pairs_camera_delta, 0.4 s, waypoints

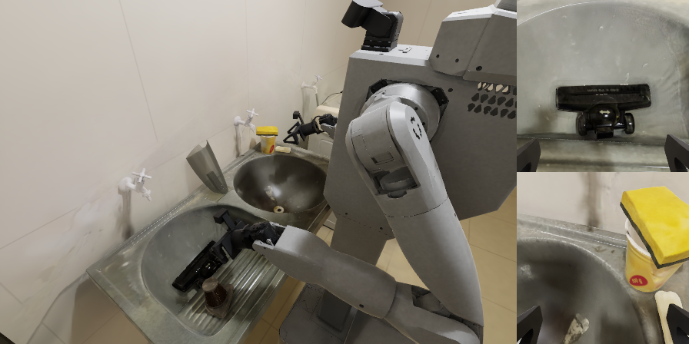R 149 -182 1282, -83 23 51, 32 -55 77, 89. L -121 227 825, -66 25 71, 54 -50 68, 90. Camera 753, 0 -81 -58

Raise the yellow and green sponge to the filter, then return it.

R: position x=+1 y=-92 z=+76 rotation rx=-1.6 ry=-10.4 rz=-20.3 | L: position x=+19 y=+89 z=-109 rotation rx=-9.6 ry=+6.9 rz=-14.2 grip=-1
